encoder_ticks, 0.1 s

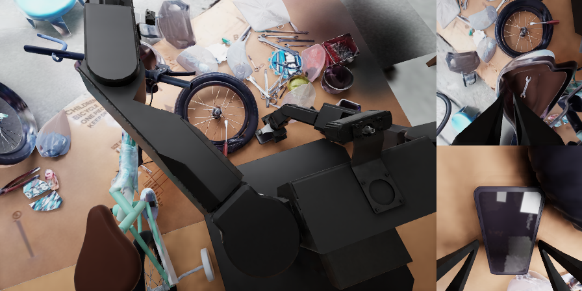R joints -28 16 58 -52 8 52 38, 348 -138 12, 0 0 -100, 99 12 0, 99. L joints 100 -26 -107 34 -34 -73 60, 622 333 517, 13 -22 -97, -92 33 -20, 16. Camera 36 256 1075, 29 -10 -95, -31 -95 0
1732,2226,2710,1455,2134,2635,2486,99,3180,1750,825,2431,1664,1222,2734,16

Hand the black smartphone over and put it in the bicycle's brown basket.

1731,2225,2711,1462,2137,2631,2480,100,3181,1753,820,2429,1663,1222,2736,16
